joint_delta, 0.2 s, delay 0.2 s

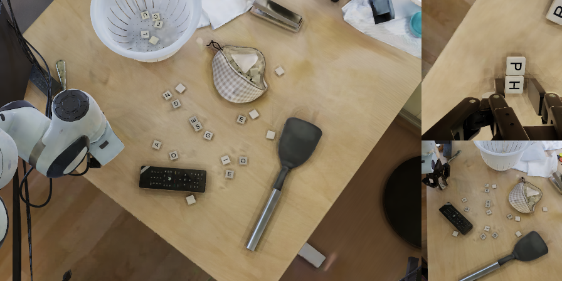R joints 35 31 -31 -137 45 158 56, 476 -27 17, 0 0 -100, 100 -1 0, 31. Camera 123 -298 1421, 26 0 -97, 0 -100 0

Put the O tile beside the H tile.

R540457445481451474527501
